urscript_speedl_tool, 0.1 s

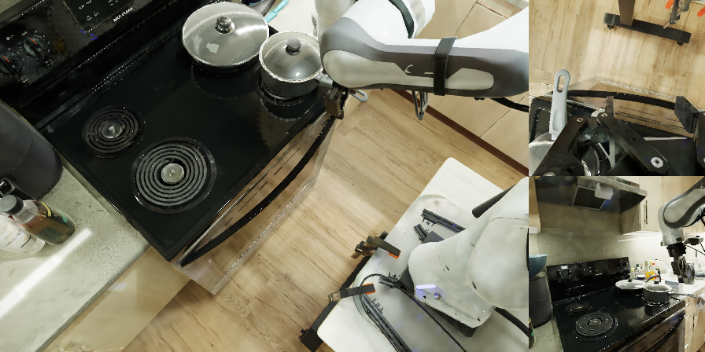R 180 637 460, 23 97 -5, -46 6 -88, 69. Camera 866, 0 91 41, 100 0 0

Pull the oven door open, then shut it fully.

speedl(in_tool([-0.033, 0.074, 0.049, 0.16, -0.03, -0.31]), a=5)
rq_move(55)
